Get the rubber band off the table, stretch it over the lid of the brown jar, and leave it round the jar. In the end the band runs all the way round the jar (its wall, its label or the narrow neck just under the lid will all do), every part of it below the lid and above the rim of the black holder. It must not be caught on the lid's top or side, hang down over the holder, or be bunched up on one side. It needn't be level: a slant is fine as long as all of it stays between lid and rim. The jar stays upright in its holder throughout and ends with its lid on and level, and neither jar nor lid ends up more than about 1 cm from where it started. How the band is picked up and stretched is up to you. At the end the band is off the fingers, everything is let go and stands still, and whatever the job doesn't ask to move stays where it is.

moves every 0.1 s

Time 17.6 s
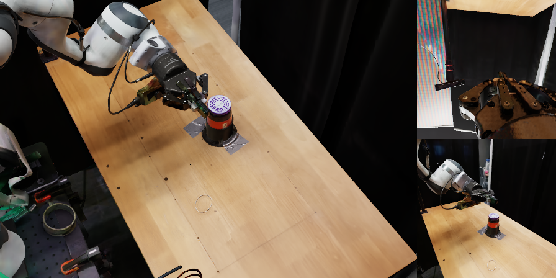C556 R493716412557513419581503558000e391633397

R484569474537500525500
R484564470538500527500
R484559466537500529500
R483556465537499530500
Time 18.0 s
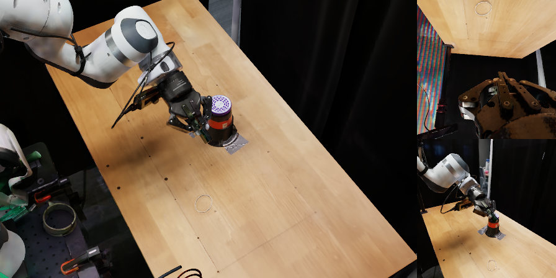C556 R494736406551556435579501562000e391627385

R483555465536499530500
R482555467536499530500
R483556469536499531500
R484555472534499530500
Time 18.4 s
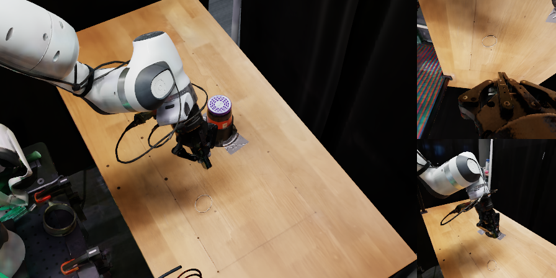C556 R493752398530589465575501566000e392624374

R487540479524500521500
R489542487519500517500
R488550496517499517500
R487561501518498519500
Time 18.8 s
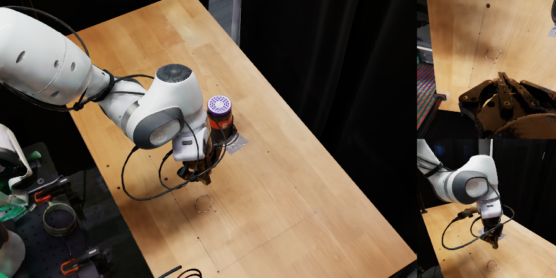C556 R492762394514598486572499569000e397625371

R490567500518497520500
R494552499512499515500
R498535500507501510500
R497520504504503506500
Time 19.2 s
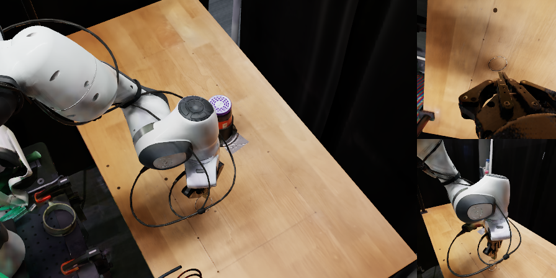C556 R492774392503600497568500573000e406630371

R494512506503504505500
R492509505503504504500
R491510503502504505500
R492509500502504504500
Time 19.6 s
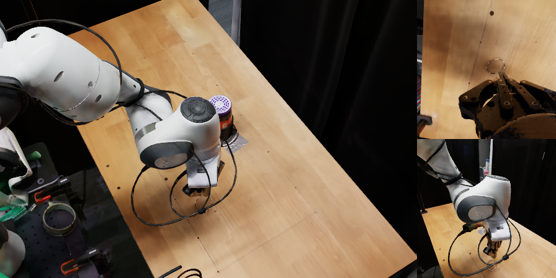C556 R491776394502600499570499572000e407631371

R494508499501503504500
R496504499500501503500
R498501499
hold
